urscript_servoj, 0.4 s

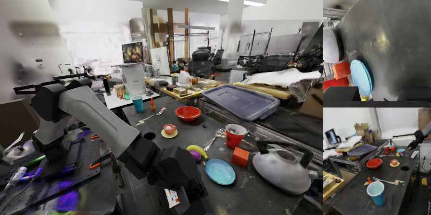R joints -48 141 98 -4 -23 66, 463 -363 33, 71 -21 -67, -65 17 -74, 18. Camera 267 -546 419, 39 82 -42, 88 -47 -9
servoj([-0.8416, 2.4667, 1.7154, -0.0651, -0.4038, 1.1595])
rq_move(192)

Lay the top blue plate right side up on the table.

servoj([-0.8376, 2.4653, 1.7307, -0.0659, -0.4208, 1.1603])
